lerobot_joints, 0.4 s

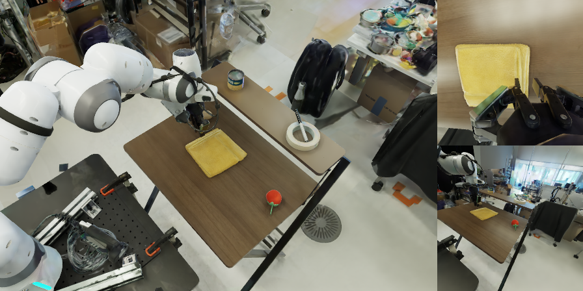R joints 16 60 1 -79 -15 134 31, 676 178 49, -2 -18 -98, 6 98 -18, 32. Camera 217 -528 1094, 37 47 -80, 78 -62 0
{"j1.pos": 16.3, "j2.pos": 60.0, "j3.pos": 0.8, "j4.pos": -78.7, "j5.pos": -15.2, "j6.pos": 134.0, "j7.pos": 30.7, "grip.pos": 36}

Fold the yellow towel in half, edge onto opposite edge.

{"j1.pos": 16.2, "j2.pos": 63.8, "j3.pos": 0.9, "j4.pos": -74.9, "j5.pos": -15.3, "j6.pos": 134.4, "j7.pos": 30.2, "grip.pos": 36}
